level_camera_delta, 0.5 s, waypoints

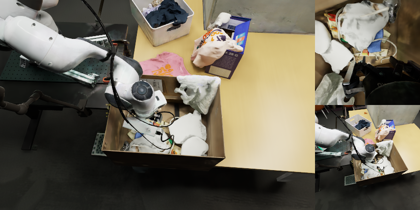R -55 924 404, -1 99 14, -95 -5 30, 89. Camera 1046, 0 89 46, 100 0 0

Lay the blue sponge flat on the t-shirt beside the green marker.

R499584500499501500501
